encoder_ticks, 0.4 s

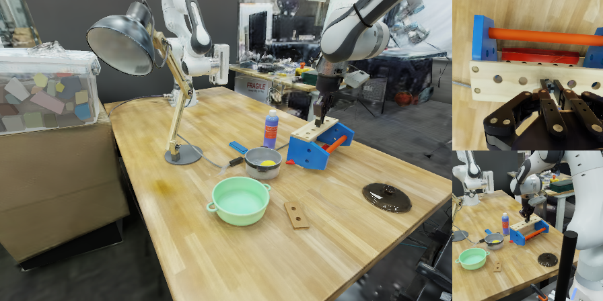R joints -7 28 -5 -110 4 138 -27, 618 -122 143, 0 0 -100, -20 98 0, 17. Camera 228 597 449, 69 -52 -50, -60 -80 0
1974,2371,1992,801,2097,3623,1742,17

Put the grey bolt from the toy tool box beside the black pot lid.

1976,2326,1989,803,2089,3573,1747,0
